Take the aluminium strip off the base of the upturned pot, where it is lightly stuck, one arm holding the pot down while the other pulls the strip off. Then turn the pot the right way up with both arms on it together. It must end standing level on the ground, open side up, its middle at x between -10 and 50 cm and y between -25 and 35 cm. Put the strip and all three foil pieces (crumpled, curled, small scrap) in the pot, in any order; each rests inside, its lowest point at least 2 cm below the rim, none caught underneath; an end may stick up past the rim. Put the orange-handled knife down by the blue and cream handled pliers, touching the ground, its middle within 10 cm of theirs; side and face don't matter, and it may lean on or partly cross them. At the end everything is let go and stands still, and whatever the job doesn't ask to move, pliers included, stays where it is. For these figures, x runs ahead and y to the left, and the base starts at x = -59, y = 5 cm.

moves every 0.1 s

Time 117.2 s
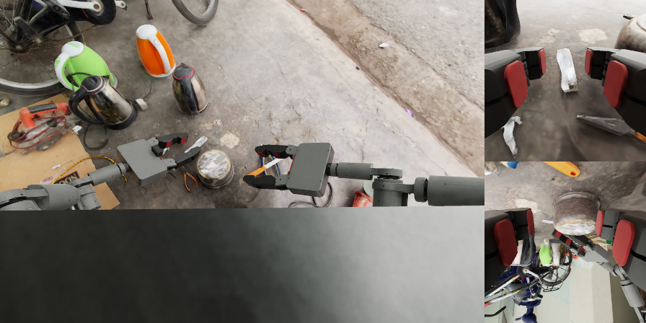C566 R513707337423558528465499406106e643603272 L442727372567547558564504423086e380616274 E500565

R508499493500495500500 L500485500500500500530
R506499495500496500500 L502486500500499500517e501489499
R503498495 L500486498500499500506
R501498496500498501500 L500486496
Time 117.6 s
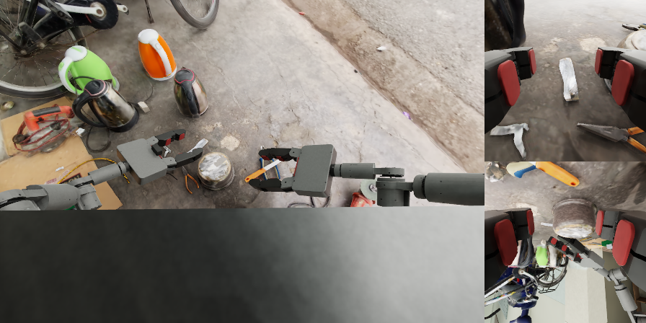C566 R517713338422558525469499405106e641601276 L442726374566546559565504424106e380616275 E500565

R501498496500498501500 L499485495
R502499497500498500500 L499485495
R502499497500498500500 L499485496
R501499496500498500500 L499485496
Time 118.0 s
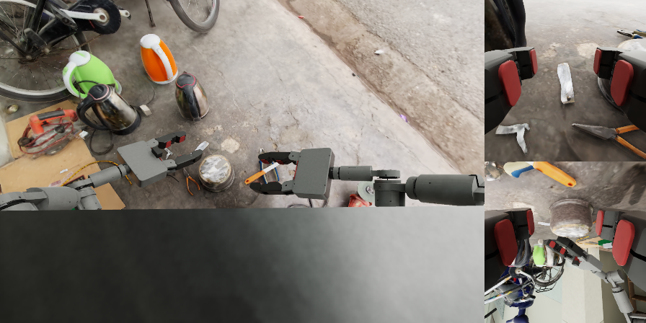C566 R517722335422558523472499404106e636606276 L441729372566546559565504424106e379619273 E500565

R501499496500498500500 L499485496
R500498498 L499490497
R501498498500498500500 L500491495500502500500
R503500497 L501491491500503501500
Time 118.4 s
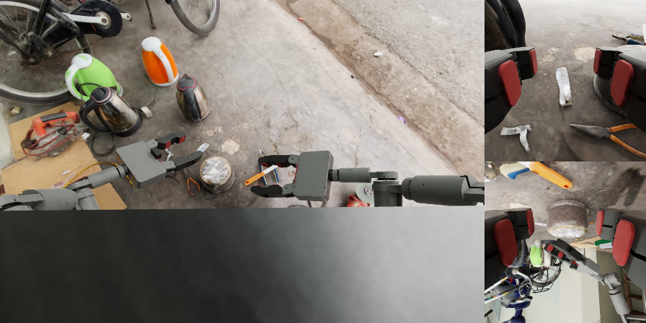C566 R519729333421558520475499403106e635611277 L443732369568546558563505423106e377622270 E500565

R503500496501498500500 L501490489499503501500
R503500496501498500500 L498493486499504501500
R503500496500497500500 L499492488500504501500
R503500497 L501491491500503501500
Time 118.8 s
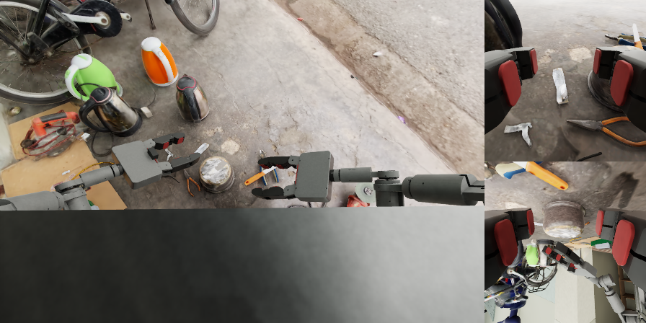C566 R520729331420558518478499402106e634611277 L442728365569547555560505420106e365621262 E500565

R503499498500498500500 L502494489500504501500
R503499496 L502497487499506501500
R503500496500498500500 L502496487499507501500
R504500496500497500500 L503496487500507501500
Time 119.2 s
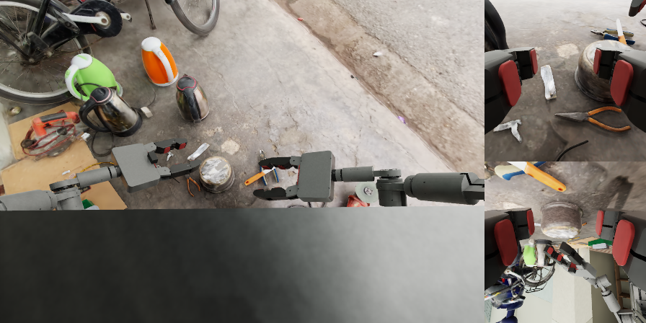C566 R521729330420558515481499402106e635610278 L444728358573549547552505415106e361619262 E500565

R504500496 L503495488500506501500
R502499498500498500500 L503495492500504501500
R501500498 L502499491500504501500
R502500497500498500500 L504499488500505501500
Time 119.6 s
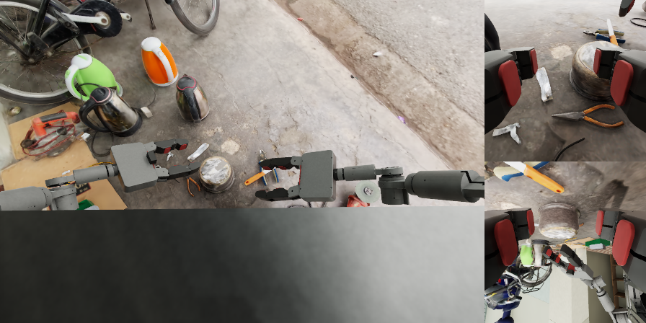C566 R522729328419558513484499401106e634610279 L445726354576550543546505412106e359617263 E500565

R503500496500498500500 L504499486499506501500
R503500497500498500500 L503499486499506501500
R503500497500498500500 L504498487500506501500e501501498
R503500497500498500500 L504500486500505501500e501502497
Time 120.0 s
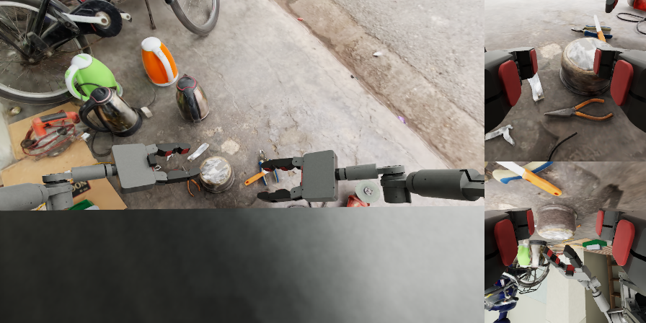C566 R524730327419558511486499401106e634610280 L447726349578551536539506408106e359616264 E500565

R502499497 L503500491500504501500
R502500497500498500500 L503499491500504501500
R502500497 L504499488500505501500
R502500497500498500500 L504499486499505501500
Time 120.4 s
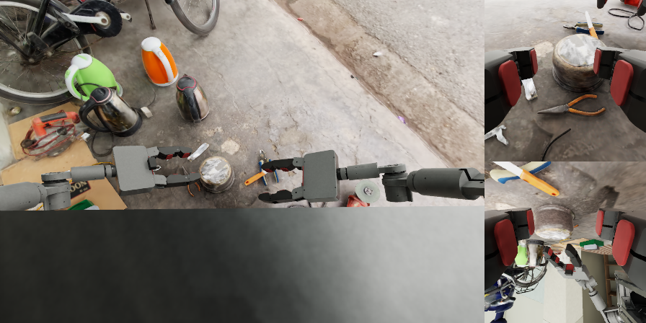C566 R525730326419558509489499401106e633610280 L448727344579553531533505406106e358616265 E500565

R503500498501498500500 L504499487499505501500
R503500497501498500500 L504499487500506500500e503501501
R503500496500498500500 L504499487500506500500e504502500
R502500497 L504500489500504501500
